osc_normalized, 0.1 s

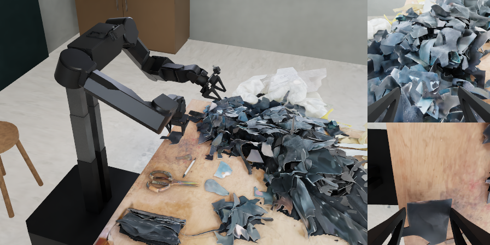R 304 111 44, 0 1 -100, 100 1 0, 62. L 470 281 191, 85 -1 -53, -1 -100 -1, 81. Camera 898 -1474 1257, -27 78 -56, 94 33 0

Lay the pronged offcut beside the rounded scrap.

[0.044, -0.074, 0.019, 0.000, 0.000, 0.000, -0.15, 0.000, 0.000, 0.000, 0.000, 0.000, 0.000, -0.63]
